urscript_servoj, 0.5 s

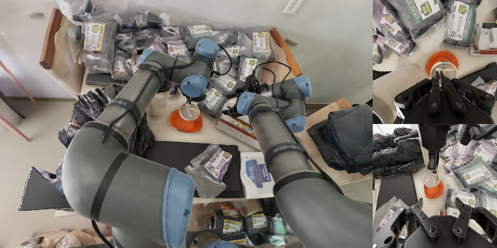R joints -105 -104 -102 -57 129 -79, 569 -334 222, 26 58 -77, 92 -40 0, 87. L joints -113 -125 -68 -76 90 9, 624 -186 169, 2 0 -100, -53 -85 -1, 6. Camera 139 6 859, 45 -21 -87, -10 -98 18
servoj([-1.8311, -1.8122, -1.7820, -0.9928, 2.2582, -1.3868]) # right
rq_move(1) # right
servoj([-1.9683, -2.1825, -1.1807, -1.3211, 1.5789, 0.1503]) # left
rq_move(237) # left

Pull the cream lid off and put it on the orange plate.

rq_move(0) # right
servoj([-1.9732, -2.2487, -1.2295, -1.2346, 1.5781, 0.1768]) # left
rq_move(255) # left
